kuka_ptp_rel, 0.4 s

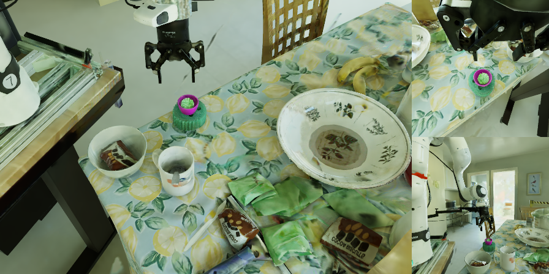R joints 28 6 7 -148 -28 151 120, 364 226 151, 10 -19 -98, -87 -49 0, 77. Camera 729 -345 749, -28 57 -77, 90 44 0

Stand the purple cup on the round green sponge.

END
